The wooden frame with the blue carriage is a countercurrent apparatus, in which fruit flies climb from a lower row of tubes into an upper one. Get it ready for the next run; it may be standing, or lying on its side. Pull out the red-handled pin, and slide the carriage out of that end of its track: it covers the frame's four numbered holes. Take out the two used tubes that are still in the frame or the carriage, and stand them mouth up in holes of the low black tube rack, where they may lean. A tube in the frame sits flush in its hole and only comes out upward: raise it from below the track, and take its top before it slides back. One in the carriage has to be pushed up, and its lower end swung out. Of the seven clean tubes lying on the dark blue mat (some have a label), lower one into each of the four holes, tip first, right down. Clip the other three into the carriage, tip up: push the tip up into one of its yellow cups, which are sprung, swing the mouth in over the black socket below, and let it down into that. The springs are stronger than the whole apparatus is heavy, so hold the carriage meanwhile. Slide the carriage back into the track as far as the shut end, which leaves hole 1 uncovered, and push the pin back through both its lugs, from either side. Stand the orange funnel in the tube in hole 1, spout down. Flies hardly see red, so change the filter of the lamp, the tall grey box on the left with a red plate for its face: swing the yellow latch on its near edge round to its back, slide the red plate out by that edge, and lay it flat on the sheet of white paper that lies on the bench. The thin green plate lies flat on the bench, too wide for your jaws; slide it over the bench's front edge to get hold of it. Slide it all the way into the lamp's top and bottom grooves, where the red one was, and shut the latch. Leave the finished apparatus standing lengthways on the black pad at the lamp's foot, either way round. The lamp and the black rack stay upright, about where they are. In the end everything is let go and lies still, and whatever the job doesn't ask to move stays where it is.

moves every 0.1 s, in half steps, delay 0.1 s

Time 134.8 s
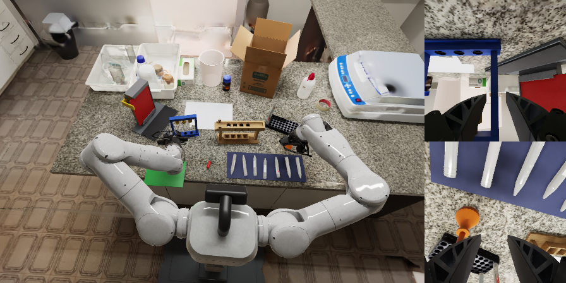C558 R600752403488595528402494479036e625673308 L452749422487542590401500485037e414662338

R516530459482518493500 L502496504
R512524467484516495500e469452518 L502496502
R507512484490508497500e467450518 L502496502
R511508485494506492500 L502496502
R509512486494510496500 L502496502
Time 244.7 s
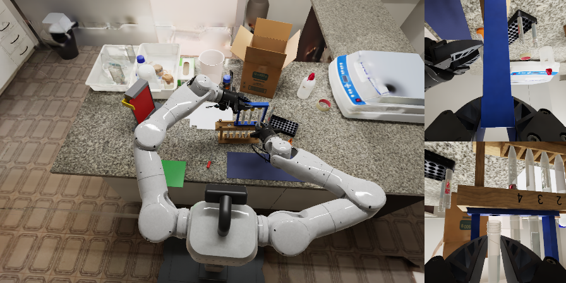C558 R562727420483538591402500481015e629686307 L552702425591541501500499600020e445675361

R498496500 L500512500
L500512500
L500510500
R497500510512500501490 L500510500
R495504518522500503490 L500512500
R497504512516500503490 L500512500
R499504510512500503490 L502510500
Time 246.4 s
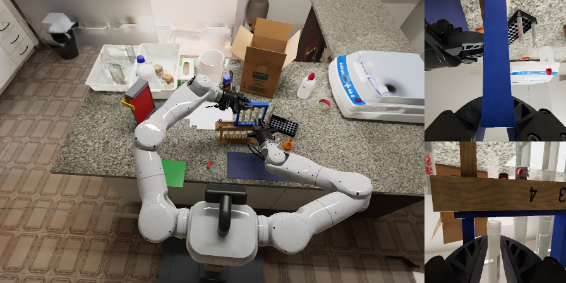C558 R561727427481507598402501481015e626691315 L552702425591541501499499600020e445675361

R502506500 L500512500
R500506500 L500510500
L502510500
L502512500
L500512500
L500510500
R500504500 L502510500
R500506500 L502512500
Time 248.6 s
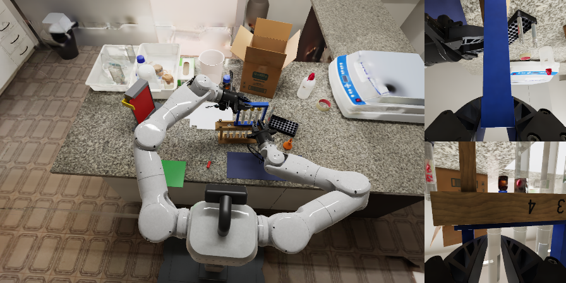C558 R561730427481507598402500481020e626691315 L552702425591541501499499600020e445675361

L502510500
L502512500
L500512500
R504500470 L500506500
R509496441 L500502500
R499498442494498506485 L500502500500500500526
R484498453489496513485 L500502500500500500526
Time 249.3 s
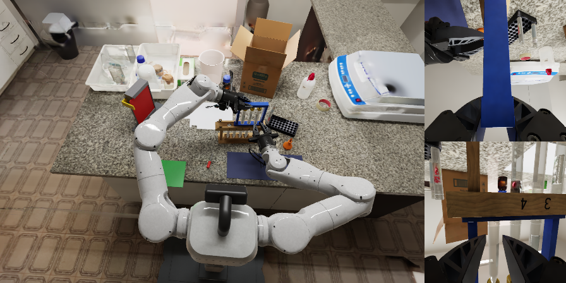C558 R561729420481508598402500481019e628692311 L552703425591542501499500600022e445675361

R460498470483494517493 L502496500500500498520
R443496485477492521500 L504490500
R428492494477490525500 L482470499
R426492498475488525500 L460450498
R424494498475488525500 L446444505502494498484
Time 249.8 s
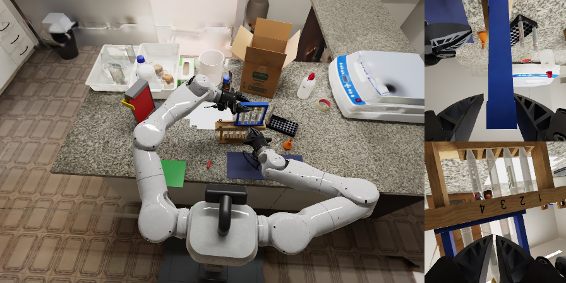C558 R550731414472523593405477478005e628690310 L549702425590543500500501600044e443674360

R428492502475490525500 L446450505500488498484
R426496500475490525500 L440468505498480498491
R428496502475490525500 L436480505498472498500
R426498500475488525500 L432490505496466500500
R428496502475490525500 L430494504496464500500
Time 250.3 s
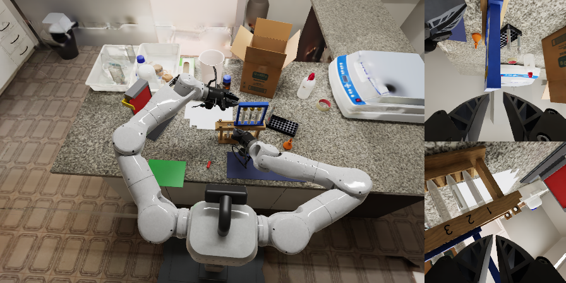C558 R533731414458536583415451479005e624688318 L535696426589544512485503599029e430670354

R428498500473490525500 L430496504496462498500
R428496500473490525500 L430496504496462498500
R430498502475492525500 L432496503496462500500e440522457
R430500502475492525500 L432496503494462500500e448524461
R432504499473494525500 L436496501494464496500
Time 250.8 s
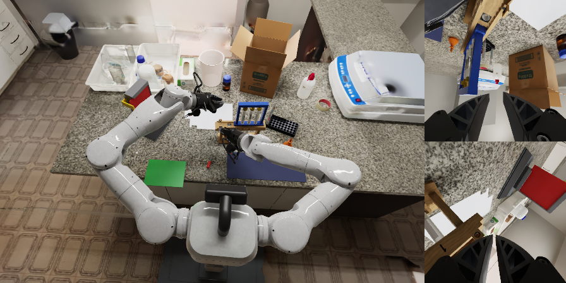C558 R513730413440543568434426489005e617688328 L515699428577548543448508585029e411672341

R434504501475498525500 L434500503496464498500
R434508501475498525500 L432496503496462500500
R434510501473500525500 L432496503496462500500
R438510501473502525500 L434496503496462498500
R438510501475504525500 L434498505496462498500
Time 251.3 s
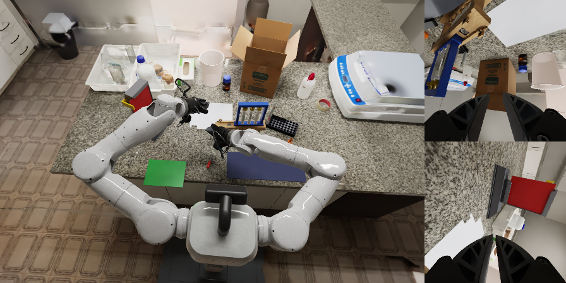C558 R496732413429543556454412509005e609693337 L497701430557552564421512561029e402676332

R440514503475506523500 L432498505496462500500
R440516501475508523500 L432500503494464500500
R442518503475510523500 L434500503494464500500e492512490
R444520501473510523500 L432500505496462500500e494512496
R446520503473514523500 L436504503494462500500
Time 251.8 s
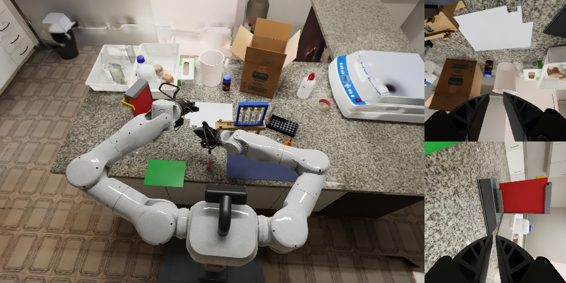C558 R481736414424539552476409533005e600701344 L478703431531556577405513529029e399677328

R446522503475516521500 L434506503494462500500
R446526499475516521500 L436500505496462500500
R448526501473518521500 L436504503494462500500
R448526503471518519500 L436502503494462500500
R448524503473518519500 L434502505494462500500
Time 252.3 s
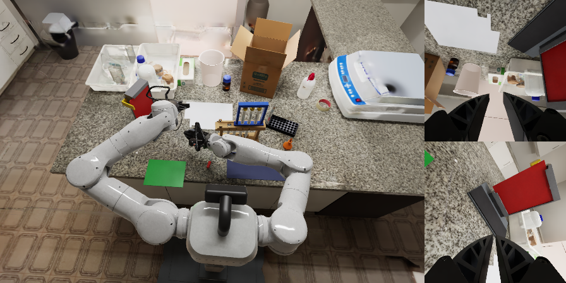C558 R468743415425537555501418557005e589712348 L460706432502561579401512492029e399677329

R450526503473520521500 L434502505494462500500e509500516
R450528501473520521500 L434504505494462500500e511498517
R448528501473518519500 L436510503494462500500
R448526501473518519500 L434508503494462502500
R448526501473520521500 L436508503492462500500
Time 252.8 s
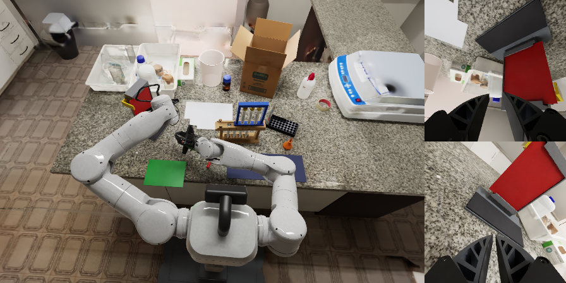C558 R457749416428537559524434572005e577723349 L443707433476565572409510461029e402676332

R448528501471520521500 L434508503492462500500
R450528501471518519500 L434510503494462500500
R450526503473520519500 L434510503494462500500e527470517
R450526501473520521500 L434510503492462500500e535456514
R450526499473518521500 L434496505494462502500
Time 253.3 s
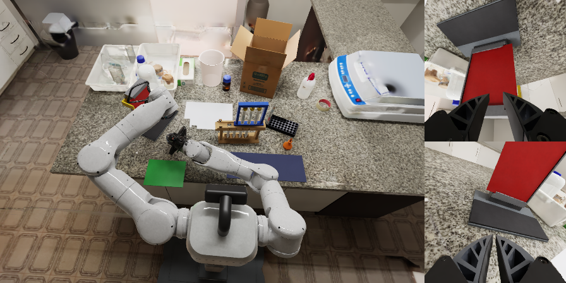C558 R444757418433539563551463578005e559735345 L423712434451570552430504429029e407671337

R468516500483510513500 L464492504498476502500
R472512499486508509500 L470498502498480502500
R472514503485512511500 L464500500498478500500e527474511
R470514498485510513500 L464498502498478500500
R478510497488508509500 L476494503500484500500
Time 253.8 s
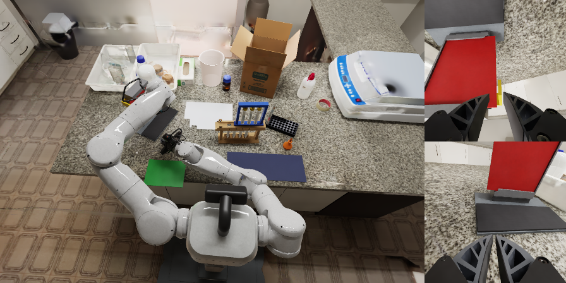C558 R436761418435542564563483576005e547739341 L411713434439570537448500415029e414665340

R482508501490508506500 L492498500500492500500
R480508499490506506500 Le516474497
R482508499490506506500 Le518468493
R486506499492504506500 L500486500
R486504499494504506500 L502490500
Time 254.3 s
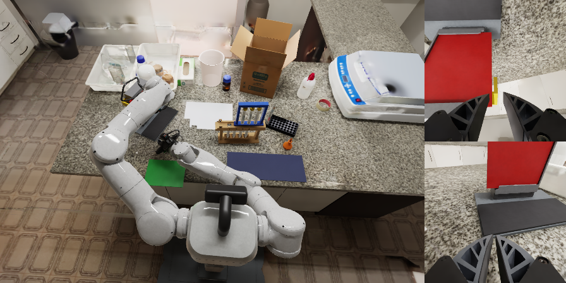C558 R432764419437543564569494572005e541739339 L409713435437570533452499412029e418661341

R488506499494504504500 L504496500
R486504499494504504500e490488504 Le520470493
R488504501494504504500e492488506 Le526464493
R494502500 L496486500
R496498498
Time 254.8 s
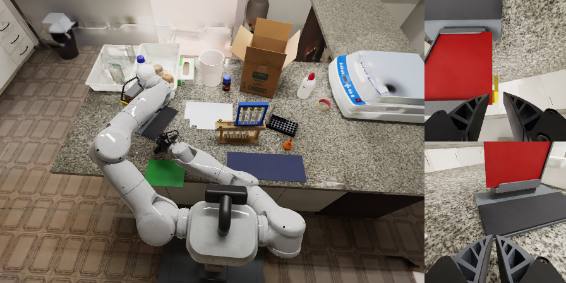C558 R429765419437544564571500570005e538738338 L409712435437570534452500412029e421657340

R498498498
R498498498
R498498498
R498498498
hold
